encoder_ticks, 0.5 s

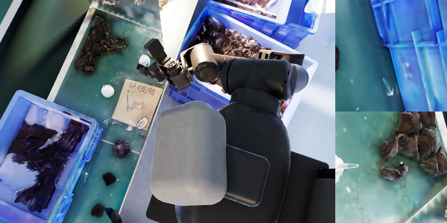R joints 30 -27 -7 -138 -63 39 -57, 357 -347 68, 64 -32 -70, -45 -89 0, 46. L joints 57 61 19 -144 59 31 20, 307 253 75, 64 -26 -72, -38 -93 0, 69. Camera 129 35 1084, 7 -21 -98, -94 -33 0
2392,1745,1971,481,1326,2494,1398,46,2702,2737,2264,415,2719,2395,2277,69

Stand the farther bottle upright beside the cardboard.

2429,1750,2020,504,1400,2443,1445,31,2702,2737,2264,415,2719,2395,2277,69
